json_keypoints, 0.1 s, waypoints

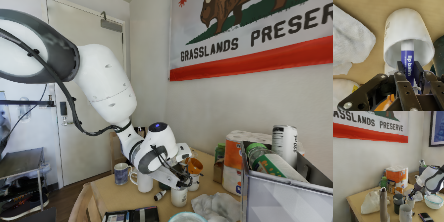R 675 -38 105, 47 12 -88, -25 97 0, 18. Camera 247 -464 517, 62 78 -12, 78 -62 1
{"arm": {"points": [619.3, -52.9, 210.6, 680.0, -56.5, 105.4, 670.3, -19.4, 105.5]}}

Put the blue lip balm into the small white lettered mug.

{"arm": {"points": [621.4, -50.3, 192.1, 682.3, -44.0, 88.3, 676.9, -24.4, 88.4]}}
